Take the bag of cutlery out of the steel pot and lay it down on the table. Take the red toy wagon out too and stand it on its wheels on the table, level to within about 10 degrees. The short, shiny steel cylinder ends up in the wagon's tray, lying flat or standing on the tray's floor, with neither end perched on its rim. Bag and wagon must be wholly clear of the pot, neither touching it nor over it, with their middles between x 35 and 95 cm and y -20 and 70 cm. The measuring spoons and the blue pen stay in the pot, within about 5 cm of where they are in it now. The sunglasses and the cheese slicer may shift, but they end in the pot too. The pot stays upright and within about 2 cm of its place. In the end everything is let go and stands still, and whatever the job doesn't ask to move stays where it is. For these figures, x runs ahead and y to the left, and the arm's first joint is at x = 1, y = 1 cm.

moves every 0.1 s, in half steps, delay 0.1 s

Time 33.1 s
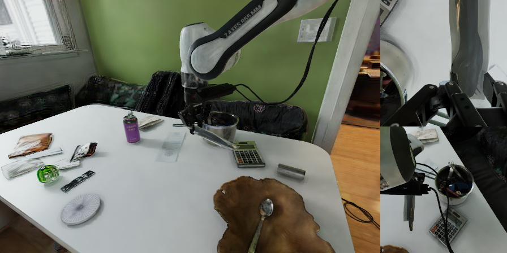C525 R502583405500600503421502439035e595470342

R486574480494494501490
R490572490
R493572493
R495558495
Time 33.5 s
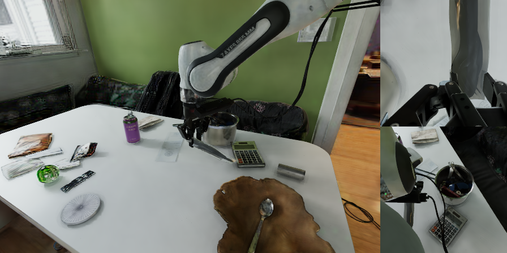C525 R501594402500600501422500438035e592476344

R495550497
R496540499
R496534499
R496532499
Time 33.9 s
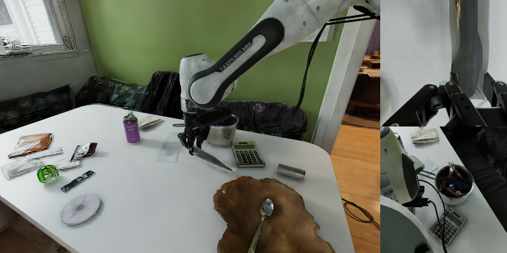C525 R501602402499600500422499438035e591481345

R496528499
R498522498
R498518498
R498518498
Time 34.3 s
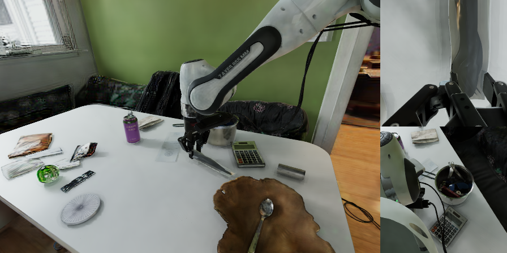C525 R500606402499600499422499438035e590484346

R498520498
R500518498
R500514498
R500508498
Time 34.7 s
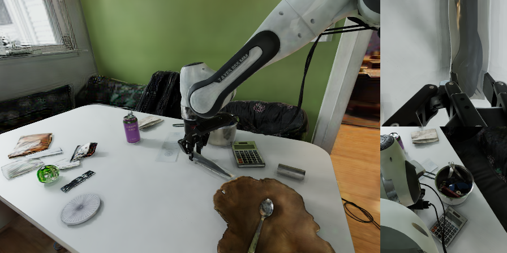C525 R500608402499600499422499438035e589485346

R500504500502496498522
R500502500502496498522
R500502498502496498522
R499502494500498500515
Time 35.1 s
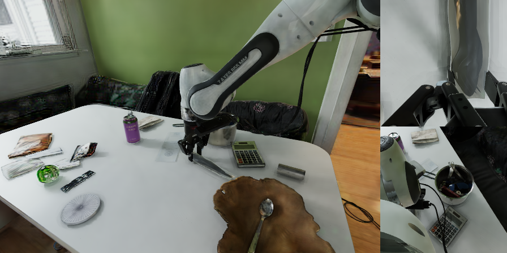C525 R500608402499600501422500437047e589485345

R499502494498500500506
hold
hold
hold
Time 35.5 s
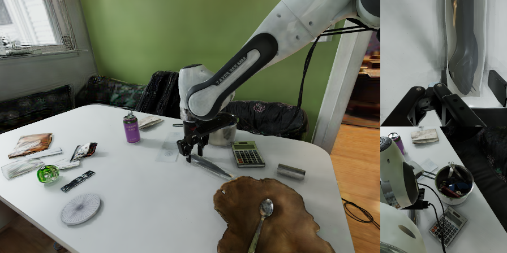C525 R500609402500600500423500436057e588485345

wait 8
R502466500500496500500
R502432500498492500500
R510402510496476503500
R523378514494462503500
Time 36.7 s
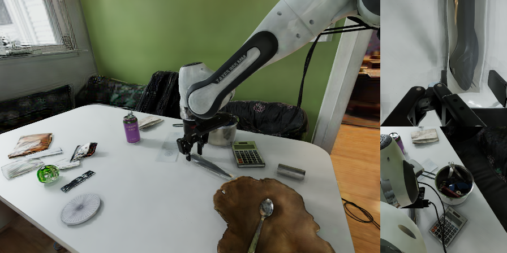C525 R499606403498600501424499435057e589484345

R540372519490452502500
R552374519490448502500
R563388521488446500500
R568400524490444500500
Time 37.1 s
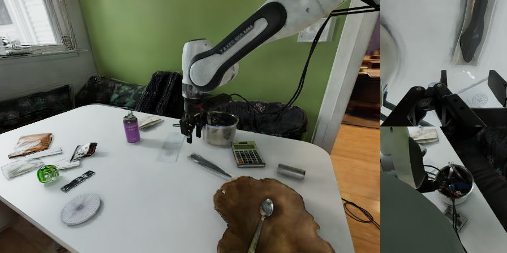C525 R501589409495600498441496420057e594477347

R570422527490442500500
R573436533490442502500
R574454539490444502492
R576464547490444502492
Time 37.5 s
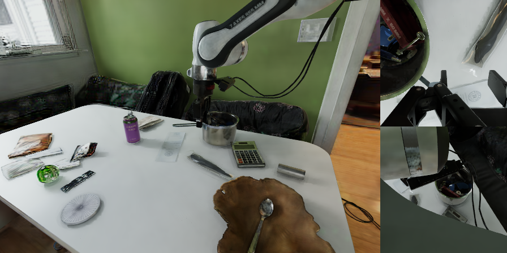C525 R509578417494600493466492406057e602472350

R557474534492458501494
R554476537490460502500
R551478541490458502500
R541482535492464501500
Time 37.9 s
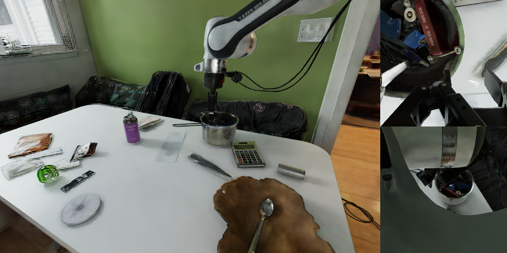C525 R519575424494599489488489401049e607471354

R541486543493464503493
R538490542493466503493
R536490540493466503494
R524492528492478501500
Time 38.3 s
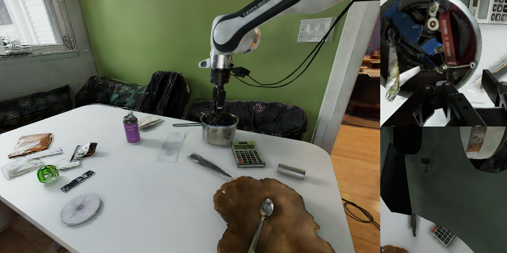C525 R527573432495599486509486401042e610473357

R519492525494480501500
R516494519494482501500
R516494519496482501500
R516494519496486499500
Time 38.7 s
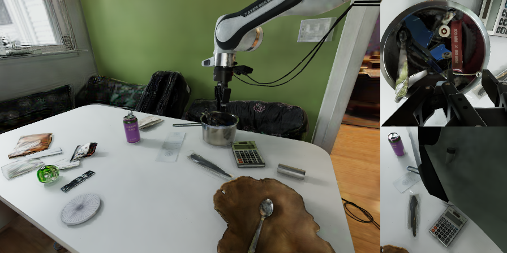C525 R529572435495599484517485403042e611476359

R515494515496488499500
R513494516496488499500
R515494514496488499500
R515494515498490498500
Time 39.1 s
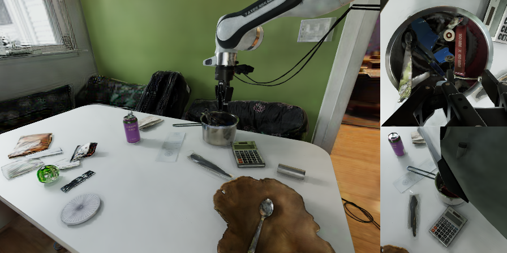C525 R531572438496598482524484404042e611478360

R515494514498490498500
R512494510498494498500
R509496506
R507496503
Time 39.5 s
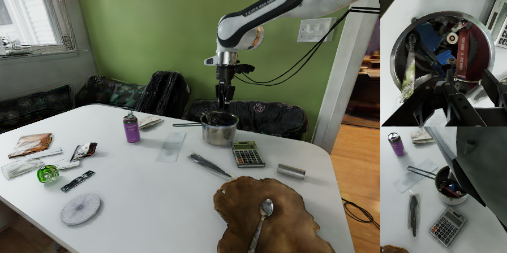C525 R533571439495598481527483405042e611480361

R506496501
R506496499
R506496499
R506496501
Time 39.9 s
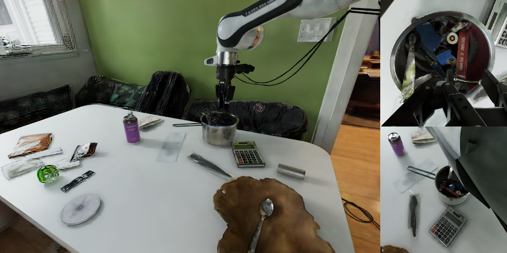C525 R533571439495598481527483405042e611480361

R505498503
R505500503
hold
hold
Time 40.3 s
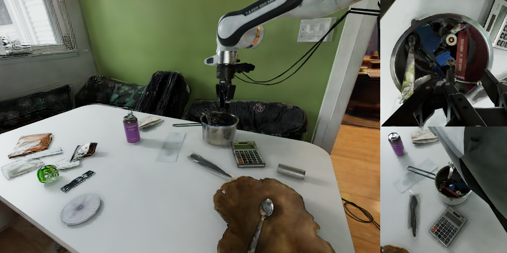C525 R533571440496598480528482406042e611481361

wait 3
R501524494498502498500
R502548489495502497500
R503568485493504495500
R501578486493504493500
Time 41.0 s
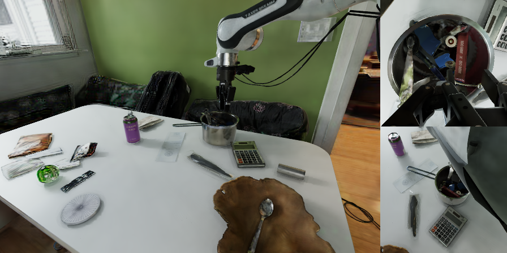C525 R534575438497598478527480406042e611483362

R500570488495504495500
R497558493499504494500
R495548495
R493542497501502496500
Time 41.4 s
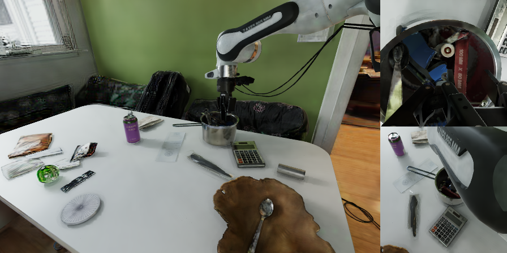C525 R535585435499597474526475407042e610488363

R492528501
R493528503
R494528503506502497500
R496528503506502497500
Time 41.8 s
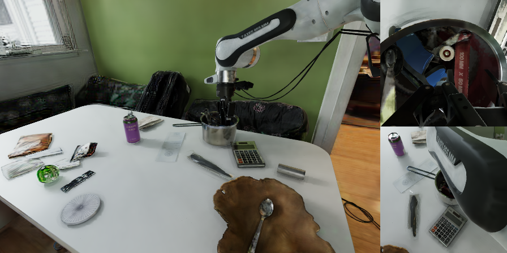C525 R535589434500596472526473407042e610490364

R495524505506502497500
R495524507506502497500
R495524507506502497500
R496524509506502497500
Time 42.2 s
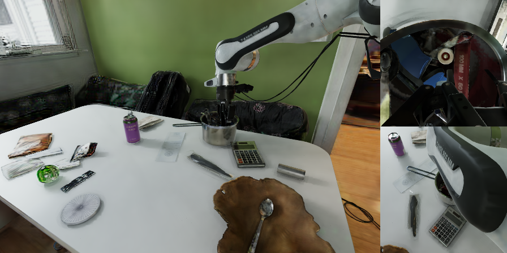C525 R535592433500596471526472408042e609491364

R495526507507502497500
R494520509507502497500
R494514509507502497500
R494510511508502499500
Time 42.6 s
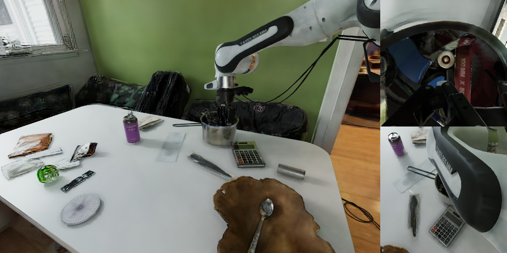C525 R535594432501596471526472408042e609493364

R494508511508502499500
R494506513508502499500
R494506511508502499500
R496506509506502499500
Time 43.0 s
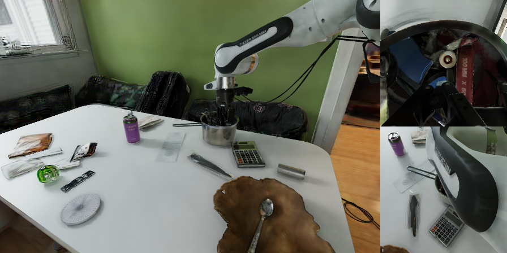C525 R535595433501596473525473407042e609493364

R497504505
R498500500
hold
hold
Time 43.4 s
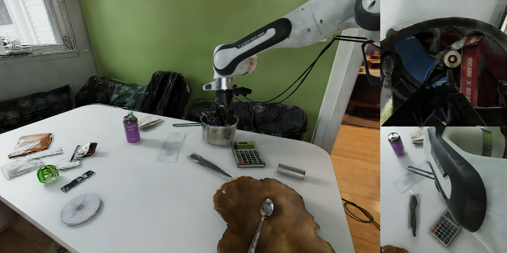C525 R534595434502597474525475406042e608493363

hold
hold
R502500498498500500460
R502500498498500500460
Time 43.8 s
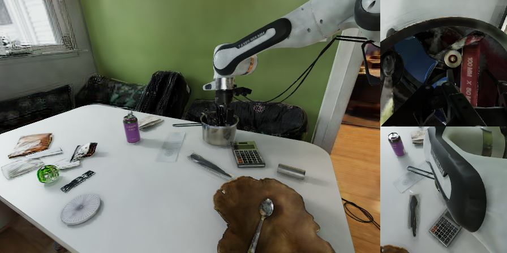C525 R534595434502597475525475406039e608493363

R502498498498500500461
R499498496498500500471
R499498496500500500477
R499498496500498500477
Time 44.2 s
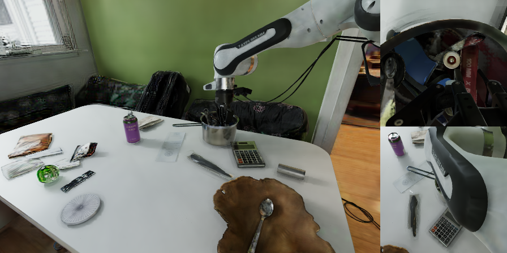C525 R534595434502597474524475406023e608493363

R499498496500498500477
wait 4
R499482496
R499466496
R499448496
R503434495
R507410495
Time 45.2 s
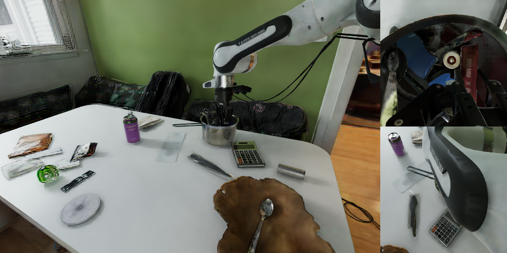C525 R533591435501597476525476406023e608490363

R511394492
R512376490
R512366490
R512376490
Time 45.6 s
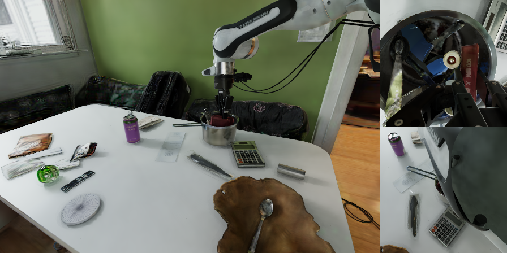C525 R533575435501597476525477406023e608484361

R513388492
R511426494
R509460496494502499490
R507486497494502499490
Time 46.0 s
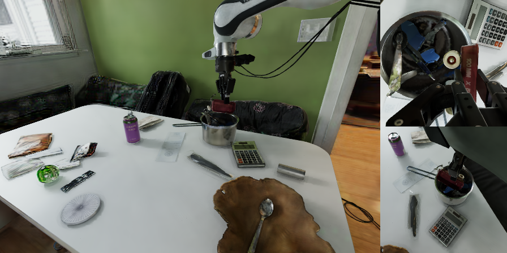C525 R533562434502597477526477406023e609478359

R506498499494502499490
R504500501
R504500501
R503500504
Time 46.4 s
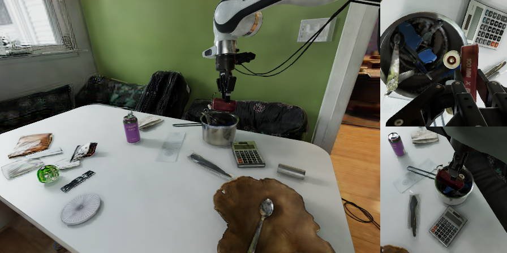C525 R534561433503597475526475407023e609478359

R499500506
R497502505
R496502503
hold
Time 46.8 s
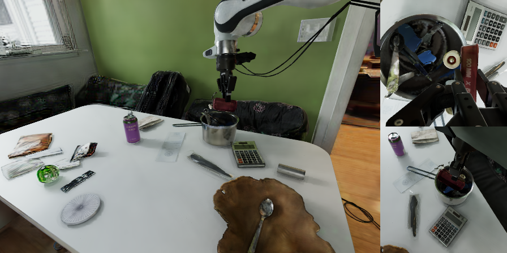C525 R534561434502597474525474407023e609479359

hold
hold
hold
hold
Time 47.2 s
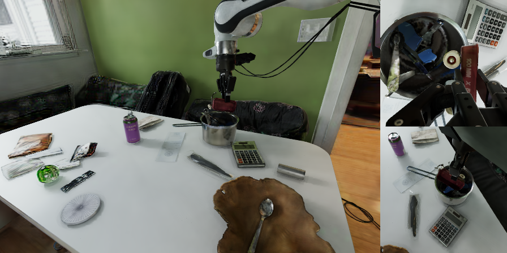C525 R534562434501596473525474407023e610480360

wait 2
R530500484496506499490
R555504469489510498490
R555502467487510498490
R570500458486512499490
R578500449484514499490
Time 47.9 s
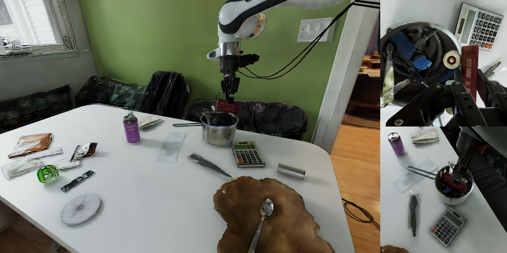C525 R539563432501595469521469407023e613477360

R586500439482516499490
R570500448488512500490
R573504446488512500490
R575510443488512500490
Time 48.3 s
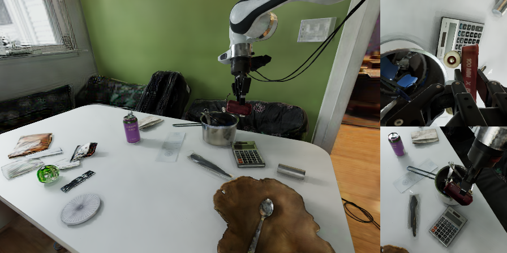C525 R549563427499592460515460409023e619471360

R582518438486514501490
R566516451492512501490
R570520452486516501490
R572522450482520501490
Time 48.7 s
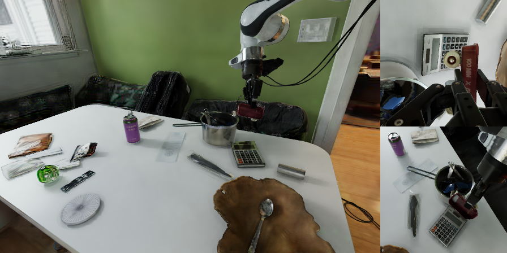C525 R559566421497588452509452412023e625466359

R566522453482520501490
R574528451478522500490
R580530448475524499490
R574528449475522499490
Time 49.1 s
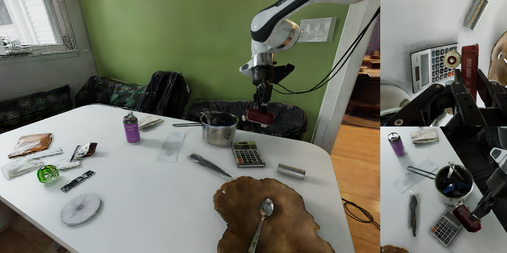C525 R568570415490581442500442419023e631464360

R578532447475524499490
R579534446473524499490
R576534447473524499490
R578538447471524497490
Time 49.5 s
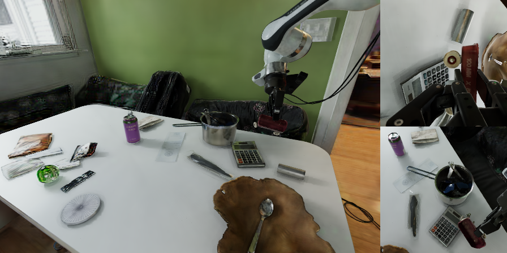C525 R579575409484572433491431428023e637465361

R578540447471526499490
R570540452473524499490
R570546452469526500490
R570548452465530498490
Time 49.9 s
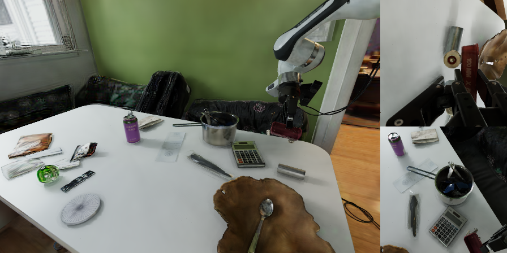C525 R588580403477564427484423438023e641466363

R552538462473524499490
R543544468475522499490
R534546473477520498490
R526540477479518498490
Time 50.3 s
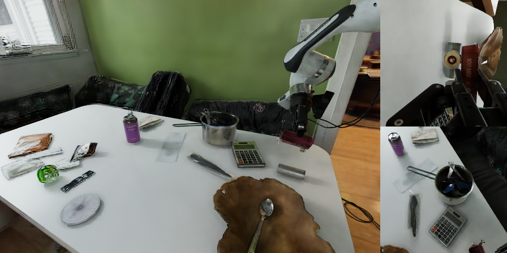C525 R597588398468552421477415453023e647472366

R517542485480516500490
R511538492482516499490
R506532501486514499490
R503528504489510498490
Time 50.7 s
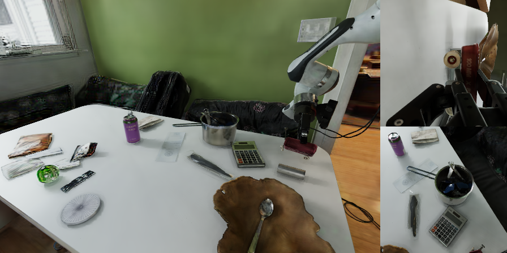C525 R599593395463546419475412461023e648476368

R503524506492508500490
R503522506494506499490
R505520505496504499490
R507522505
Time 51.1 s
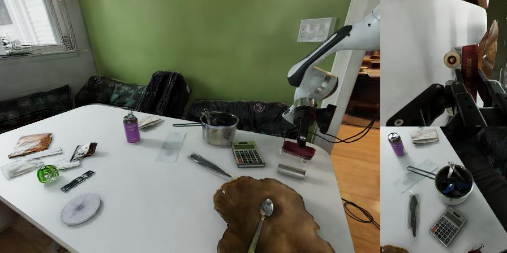C525 R598596395461544419474410464023e649480370

R507522503
R509518502
R509512502
R509508502500502498514
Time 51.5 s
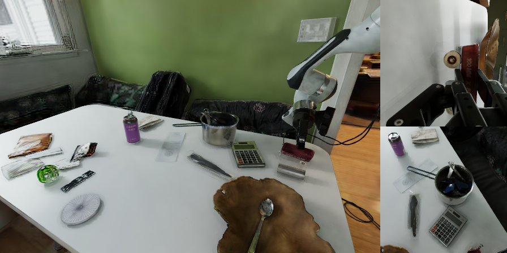C525 R598598395460543419474410465023e649482371

R509506502499502496514
R509506502499502496514
R508506500499502496507
R508506500
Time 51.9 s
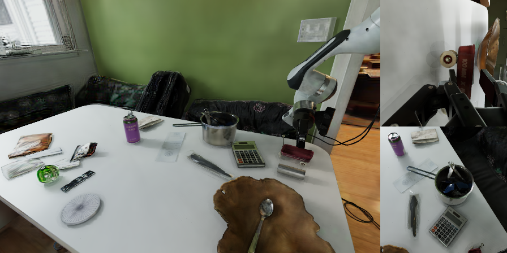C525 R599599396460543419473410465037e649483371

R504504499
hold
hold
hold
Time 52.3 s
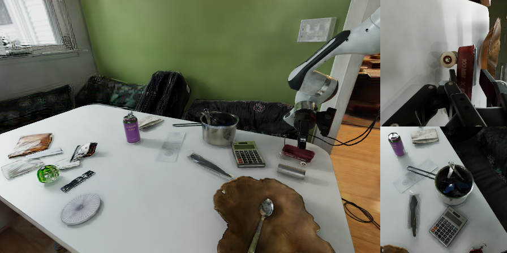C525 R599599396460543419472410466036e649483371

hold
hold
R502498500500500502516
R502498500500500502516
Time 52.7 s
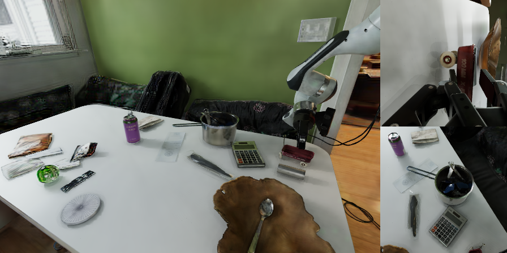C525 R599599396460543419472410466039e648483371

R502498500500500502514
hold
hold
hold
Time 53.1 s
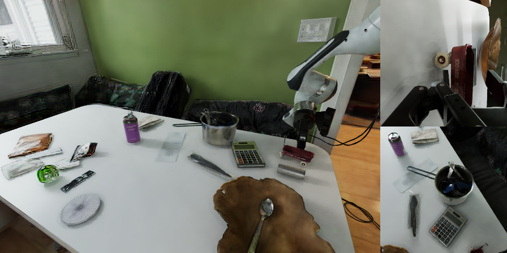C525 R599599396460543419472410466053e648483371

hold
hold
hold
hold
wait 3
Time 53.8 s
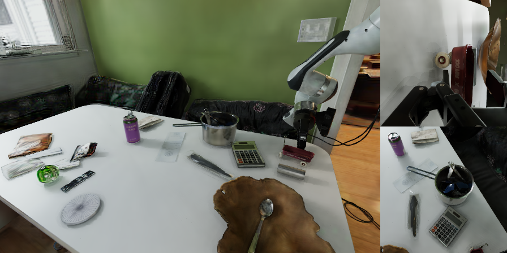C525 R599599396460543419473410465053e649483371

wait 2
R505498513
R513496528
R518488541502500498500
R523484549505500495500
R523460549516500489500
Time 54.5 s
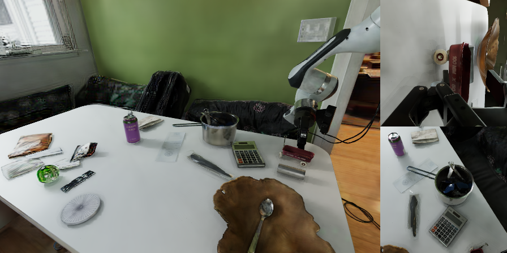C525 R600597399460544420473410465053e649482371

R525438544525500483500
R515426524538500475500
R507422505547500469500
R494444469552500464500
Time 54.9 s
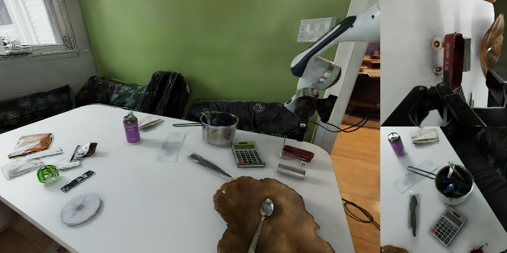C525 R602588408460556427469417454053e648472366

R482464438554498463500
R472486416556498461500
R470496406556500463500
R470500404556502463500
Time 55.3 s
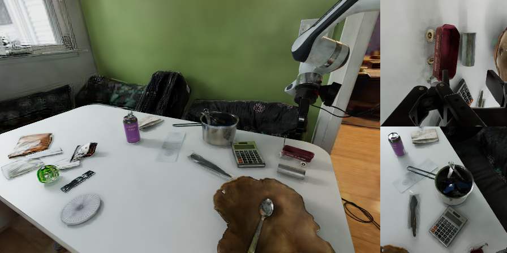C525 R597583403468574441460433437053e643455354

R472496406557502465500
R475492411557502467500
R476490417557502469500
R489488439544502475500
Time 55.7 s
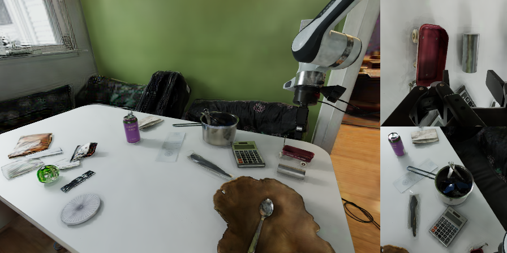C525 R590584391479590462451457424053e636441337

R492488449541500478500
R493488463537500481500
R492492469537500481500
R492492477528500487500
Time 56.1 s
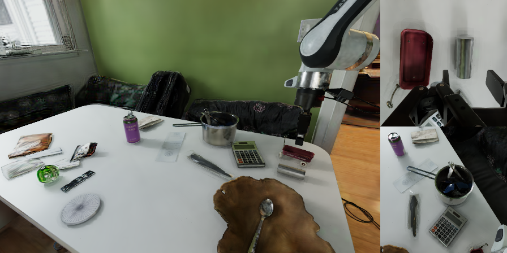C525 R587583382490597480448477418053e633435324

R490492479526500489500
R489490484525500491500
R490490488523500492500
R487490486521500492500
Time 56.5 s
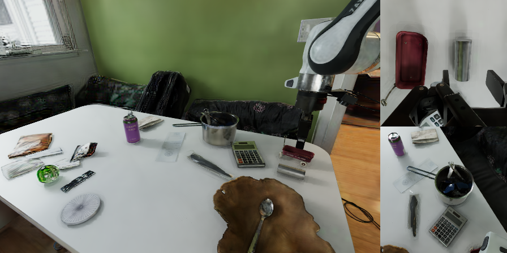C525 R585583379494599488446487417053e632433319

R488490488519500492500
R486490490519500494500
R484492489519498494500
R484492489518498497500
